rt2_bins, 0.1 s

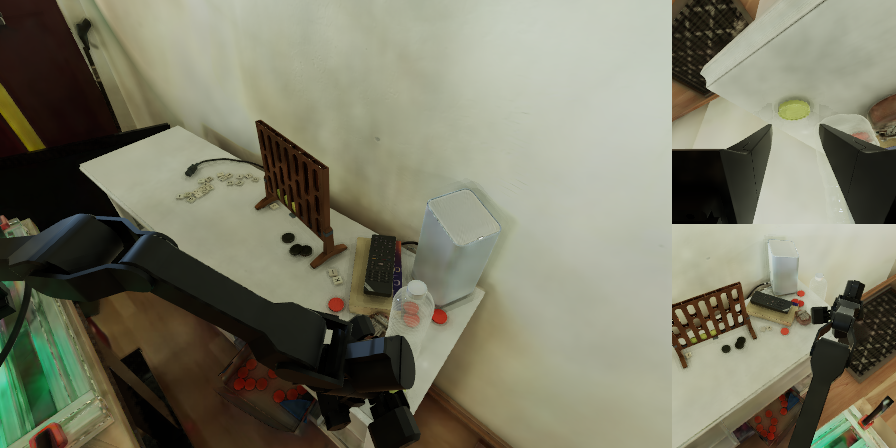R 404 -491 31, 56 -27 -78, 45 89 2, 42. Camera 188 -573 586, 51 52 -69, 71 -71 0

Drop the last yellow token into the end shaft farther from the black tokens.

0 129 127 127 128 128 128 131
